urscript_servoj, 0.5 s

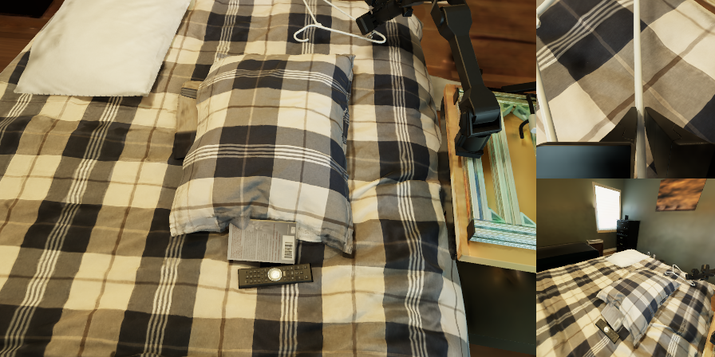R joints -68 156 123 -19 -21 -24, 295 -569 134, 55 -40 -73, -60 -80 -2, 5. Camera 381 857 1084, 11 -59 -80, -98 -18 0
servoj([-1.1904, 2.7210, 2.1434, -0.3306, -0.3740, -0.4108])
rq_move(241)

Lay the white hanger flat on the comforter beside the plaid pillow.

servoj([-1.1853, 2.7856, 2.2118, -0.3218, -0.3623, -0.3985])
rq_move(255)
